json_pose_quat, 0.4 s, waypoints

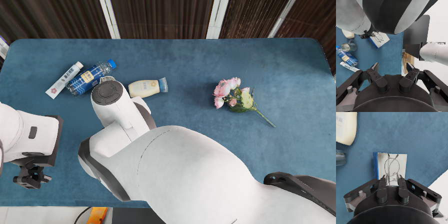R 441 111 88, -1 2 -100, -81 -58 0, 28. L 324 251 304, -1 -2 -100, -100 0 1, 85. Camera 205 -29 864, 40 0 -92, 1 -100 0
{"right": {"position": [0.441, 0.111, 0.088], "rotation": [0.006, -0.890, 0.456, 0.011], "gripper": 0.028}, "left": {"position": [0.324, 0.251, 0.304], "rotation": [0.011, 0.709, -0.705, 0.001], "gripper": 0.085}}

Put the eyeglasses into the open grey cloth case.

{"right": {"position": [0.449, 0.120, 0.079], "rotation": [0.000, -0.885, 0.465, -0.002], "gripper": 0.000}}
